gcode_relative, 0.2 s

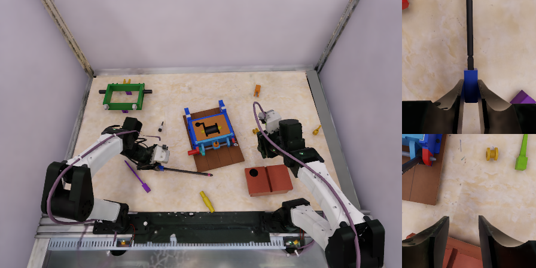R 260 -230 116, 67 30 -68, 41 -91 0, 36. L 201 173 59, -9 -66 -74, -99 15 -1, 16. Camera -159 -17 945, 49 3 -87, 0 -100 -3

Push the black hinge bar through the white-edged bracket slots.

T1 G91 G1 X1.9 Y2.7 Z1.0 A0.0 B0.2 C-0.2 S36.4
T2 G91 G1 X0.6 Y0.9 Z2.6 A0.0 B0.0 C0.0 S0.0
